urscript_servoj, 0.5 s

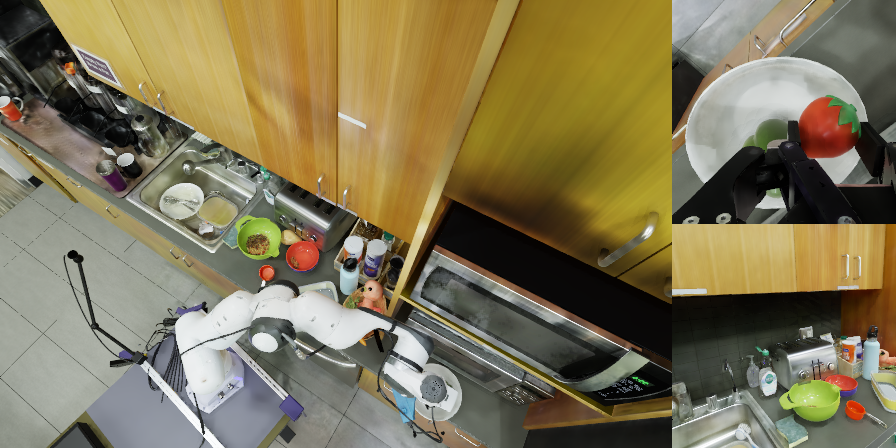R joints -25 42 -43 -90 44 120 -48, 395 -594 134, 19 1 -98, 57 81 12, 45. Camera 65 -488 1566, 38 32 -87, 63 -77 0
servoj([-0.4405, 0.7291, -0.7553, -1.5688, 0.7726, 2.0996, -0.8404])
rq_move(123)

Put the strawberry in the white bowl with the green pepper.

servoj([-0.5448, 0.9150, -0.6506, -1.4213, 0.8160, 2.1373, -0.8029])
rq_move(240)
